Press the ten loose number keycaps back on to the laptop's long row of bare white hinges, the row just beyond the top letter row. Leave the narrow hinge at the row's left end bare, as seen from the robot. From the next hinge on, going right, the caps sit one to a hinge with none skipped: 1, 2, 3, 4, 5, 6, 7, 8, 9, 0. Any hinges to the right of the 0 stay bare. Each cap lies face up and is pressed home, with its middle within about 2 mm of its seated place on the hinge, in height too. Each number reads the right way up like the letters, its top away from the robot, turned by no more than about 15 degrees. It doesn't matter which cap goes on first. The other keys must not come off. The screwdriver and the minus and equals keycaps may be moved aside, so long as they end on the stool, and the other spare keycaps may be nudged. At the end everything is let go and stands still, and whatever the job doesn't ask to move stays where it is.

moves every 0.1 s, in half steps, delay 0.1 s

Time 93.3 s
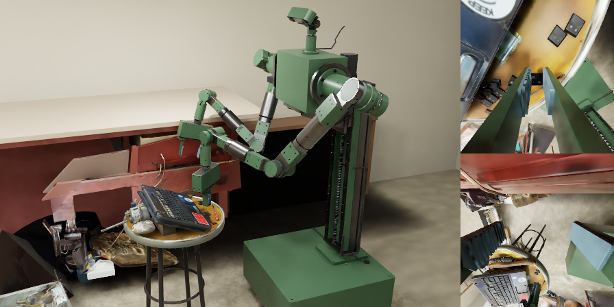C520 R451698785474596490589528536086e531681772 L476721705500600500545500589015e540662654

L464422476493520508490
L437436458486532514490
L413450445482544521490
L404454436480550525490
L399456432480552527490e479478458
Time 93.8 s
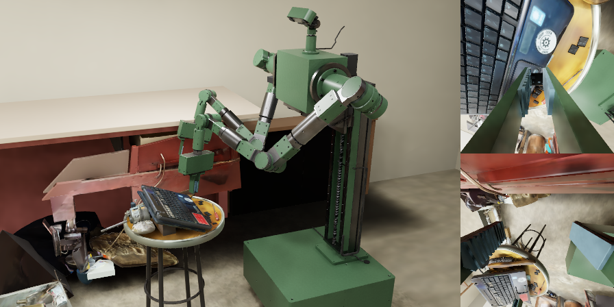C520 R451698785474596490589528536086e531681772 L460704696485599491569517570015e531653648

L412464438481544523490e490490469
L426468452484536520490
L441490464488526515490
L453512470492518510490
L471518481496510505490e510516512
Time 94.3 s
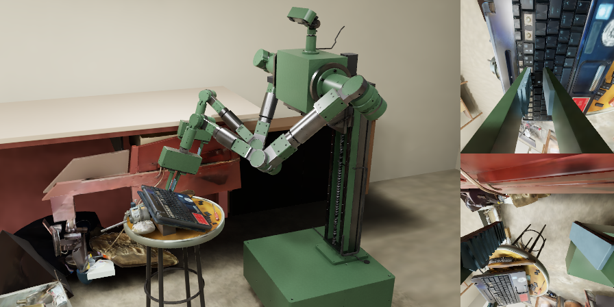C520 R451698785474596490589528536086e531681772 L439697683463592487584539539015e527649639

L484520492e516520527
L497516501
hold
hold
hold
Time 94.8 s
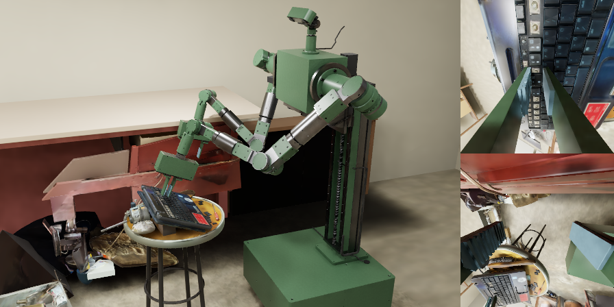C520 R451698785474596490589528536086e531681772 L436700680462591486584541536015e529651641

hold
L496504501
L491510501
L491512501
L494512500
L496510501e507508515
L496510499e507510515
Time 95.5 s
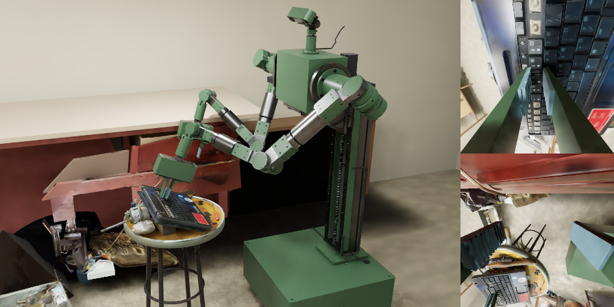C520 R451698785474596490589528536086e531681772 L435703680461591486584541536015e529651642

L496510499
L496510499
L497504501
L499500502
hold
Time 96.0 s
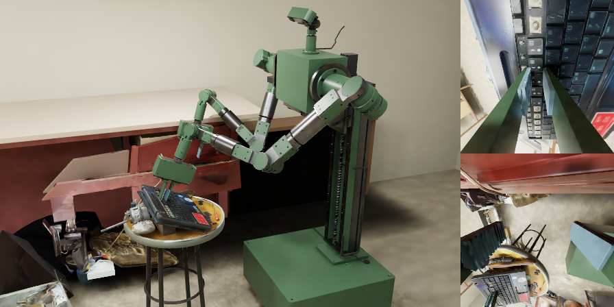C520 R451698785474596490589528536086e531681772 L434705680462591486584541536015e530652644

hold
L500498500500500500514
L500498500500500500512
L504492501
L508482503
L521472507501500496500
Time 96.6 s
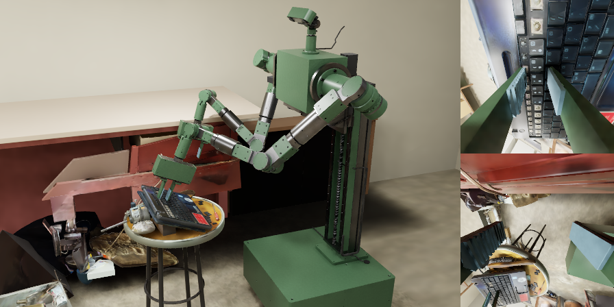C520 R451698785474596490589528536086e531681772 L434703680461591486584541536028e530652644

L534466512
L551486518504498489500
L564510523509496482500
L584524533511494476500
L601532539510494472500
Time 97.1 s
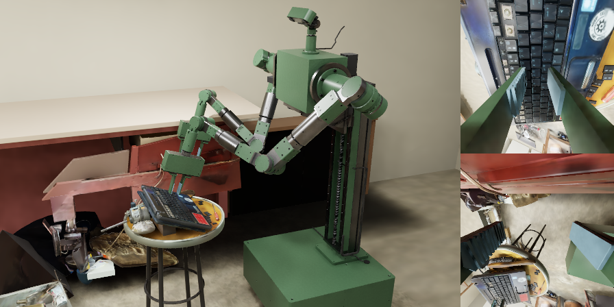C520 R451698785474596490589528536086e531681772 L450701686474596491587527540028e533656646

L605536540511494470500
L605538540513494471500
L584550533511494476500
L562564522507496481500
L536566513504498489500
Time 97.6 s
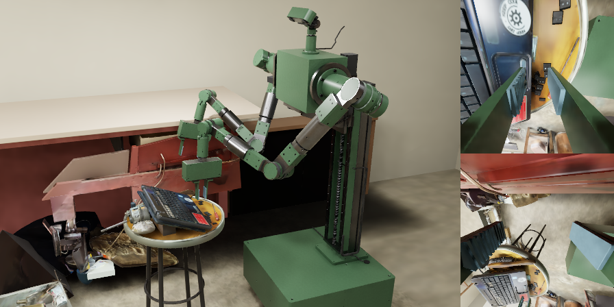C520 R451698785474596490589528536086e531681772 L474714695498600499589502546028e540663650

L515564505
L506544500e502504488
L501526498e496500488
L499512497
hold
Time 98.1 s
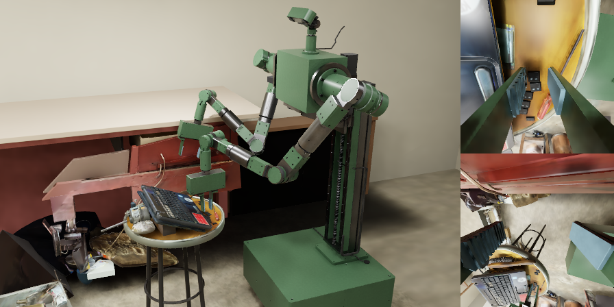C520 R451698785474596490589528536086e531681772 L476725697500600501588499547028e543666650

hold
hold
L498504499
L496510499500498500500
L499512497
L500510500
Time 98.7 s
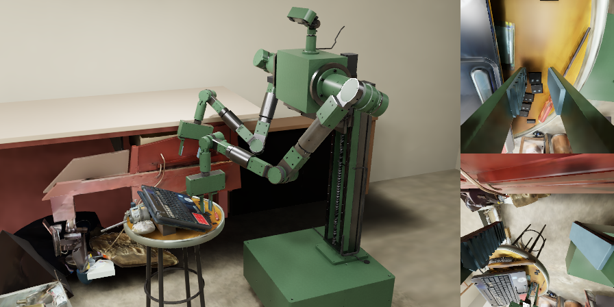C520 R451698785474596490589528536086e531681772 L476726696500600501588500547028e543666650

L500510500
L500510500
L500504500
hold
hold
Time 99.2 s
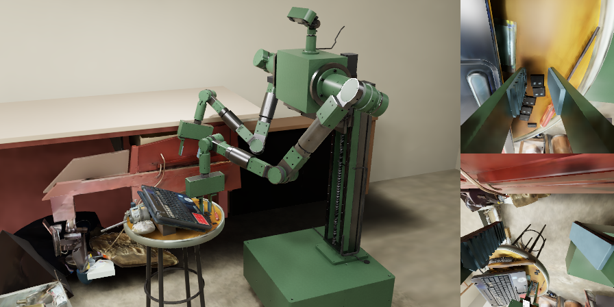C520 R451698785474596490589528536086e531681772 L475727696500600501588500548028e543666650

hold
L500500500500500500481
L500500500500500500481
L500500500500500500493
L500500500500500500494
L500500500500500500494
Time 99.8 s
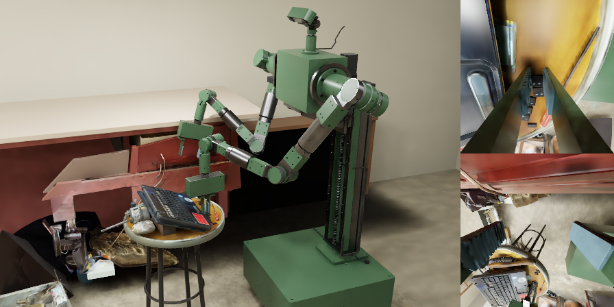C520 R451698785474596490589528536086e531681772 L475727696500600501588500548015e543666650

L500490500
L500480500
L498460499
L497440497
L484426486498502506490
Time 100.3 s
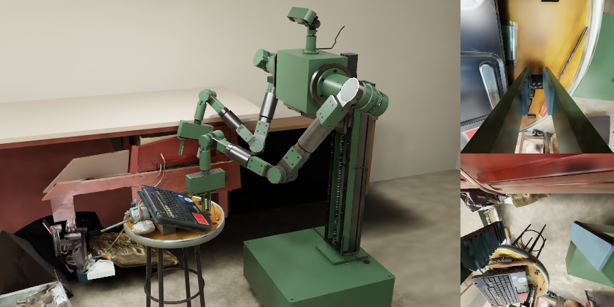C520 R451698785474596490589528536086e531681772 L476720695500600500588500548015e542665648

L470420476494502511490
L444430456491504518490
L424446439490508526490
L415454429489508530490
L413458424487506529490
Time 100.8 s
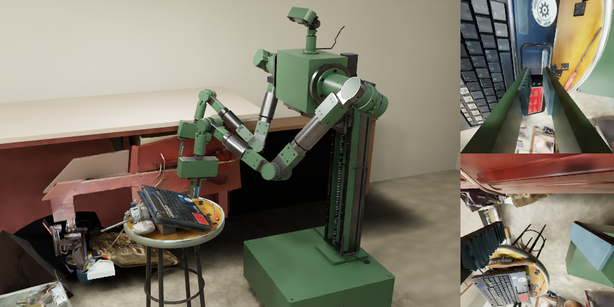C520 R451698785474596490589528536086e531681772 L460703683481598494588520542015e536660641

L423464432489506526490
L434468442489506524490
L447492458494504517490
L458514470497502509490
L474520484e507508509
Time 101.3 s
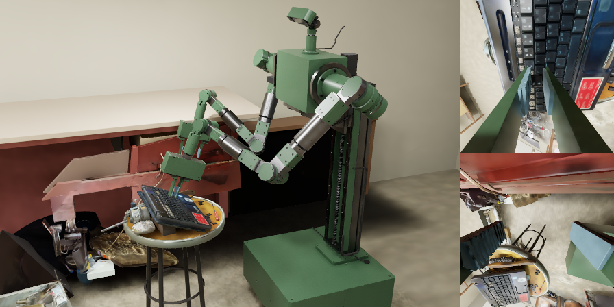C520 R451698785474596490589528536086e531681772 L444698670463592488585539536015e534657632

L486518493e509512516
L494512498
hold
hold
hold
